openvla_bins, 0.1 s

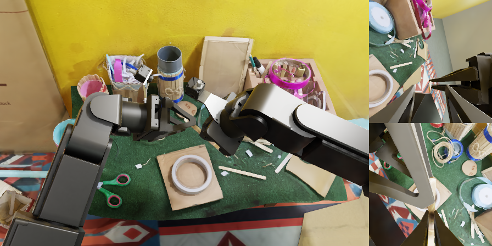R 43 22 635, -46 25 85, 50 -72 48, 7. L 1 2 629, 89 11 43, 45 -25 -86, 42. Camera 738, 6 -54 -84

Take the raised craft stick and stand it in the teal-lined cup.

128 128 127 128 128 128 0 128 130 128 127 128 131 106
